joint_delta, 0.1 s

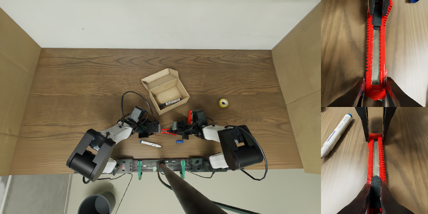R joints 14 93 19 7 -55 -64, 187 -63 24, 1 85 -53, 100 -2 0, 12. L joints -30 91 30 -8 35 56, 189 40 15, -3 -63 -77, -100 2 2, 23. Camera 38 33 903, 32 -4 -95, -1 -100 3

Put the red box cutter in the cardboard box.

R463507507450510445488 L506504495495472500477
